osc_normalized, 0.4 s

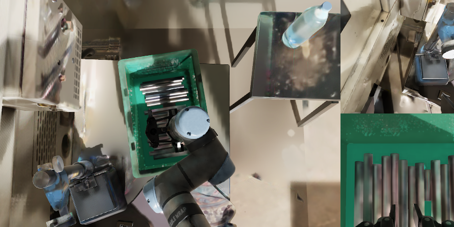R 620 -247 54, 3 17 -98, 98 -19 0, 28. L 363 225 427, 47 0 -88, 0 -100 0, 88. Camera 572 -242 1020, 11 -2 -99, -34 -94 -2

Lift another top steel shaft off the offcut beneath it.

[0.003, 0.000, -0.056, 0.000, 0.000, 0.000, 0.37, 0.000, 0.000, 0.000, 0.000, 0.000, 0.000, -1.00]
